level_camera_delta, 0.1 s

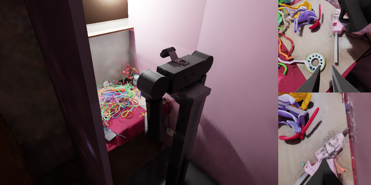R 153 903 1305, -30 86 41, 81 0 59, 0. L 101 864 1150, 0 71 70, 100 0 0, 21. Camera 944, 0 56 83, 100 0 0

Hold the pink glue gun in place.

R506508498498500498500 L512506514501505501501
